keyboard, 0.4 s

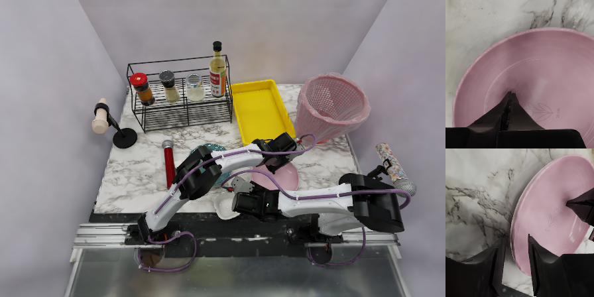R 158 817 261, -2 75 66, 47 -58 67, 30. L 228 830 381, 51 83 24, 43 0 -90, 0. Camera 852, 0 87 49, 100 0 0

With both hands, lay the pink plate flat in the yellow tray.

R> x1 L> d1 r2 w1
